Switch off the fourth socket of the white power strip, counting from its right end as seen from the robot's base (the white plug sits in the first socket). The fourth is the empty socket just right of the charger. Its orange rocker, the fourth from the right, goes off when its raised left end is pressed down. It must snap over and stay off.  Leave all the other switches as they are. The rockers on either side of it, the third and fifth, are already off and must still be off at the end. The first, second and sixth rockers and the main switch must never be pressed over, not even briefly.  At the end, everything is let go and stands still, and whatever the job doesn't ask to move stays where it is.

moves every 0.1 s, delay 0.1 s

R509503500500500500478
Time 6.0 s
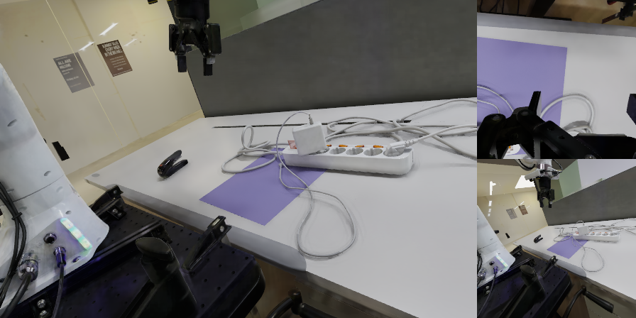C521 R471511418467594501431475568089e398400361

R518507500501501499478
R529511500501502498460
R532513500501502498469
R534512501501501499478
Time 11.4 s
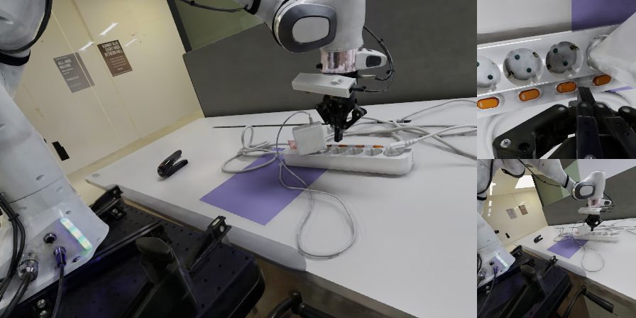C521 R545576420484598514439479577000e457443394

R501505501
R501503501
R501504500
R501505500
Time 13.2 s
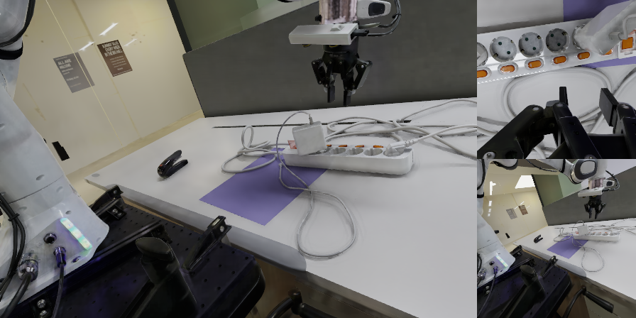C521 R549551419485598515439479577048e452433390

R500502500499500500540
R500500499499500500532
R500500499499500500523
R500500499499500500515
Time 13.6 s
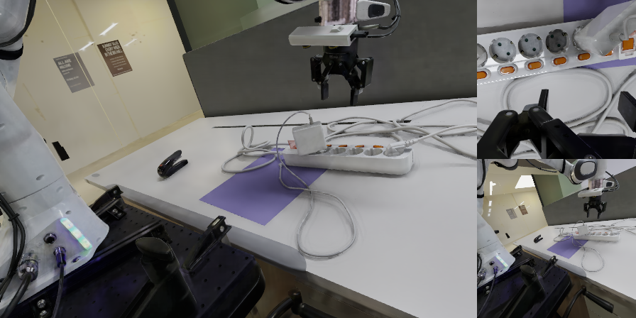C521 R549551419485598514439479577079e452433391

R500500500500500500506
hold
hold
hold
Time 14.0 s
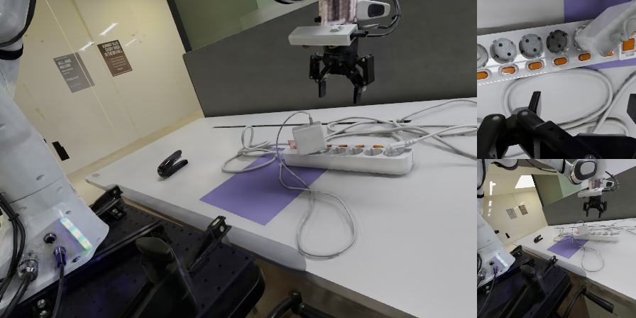C521 R549551419485598514439480577089e452433391

hold
hold
hold
hold
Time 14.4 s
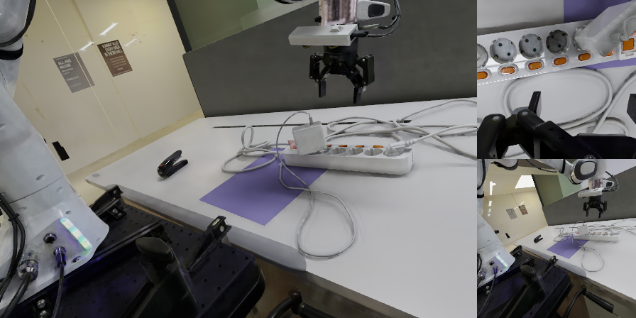C521 R549551419485598514439479577089e452433391

hold
hold
hold
hold
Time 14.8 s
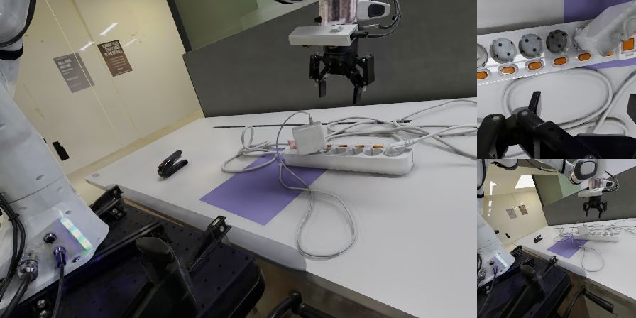C521 R549551419485598514439479577089e452433391

hold
hold
hold
hold
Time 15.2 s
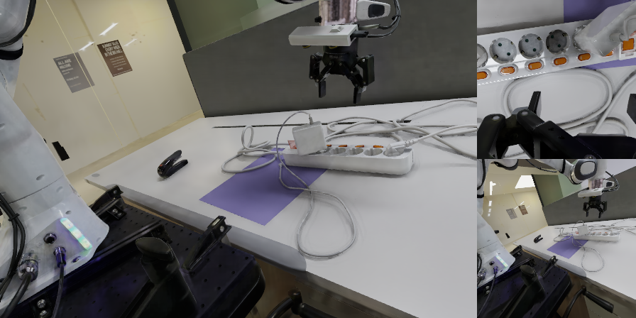C521 R549551419485598514439479577089e452433391

done
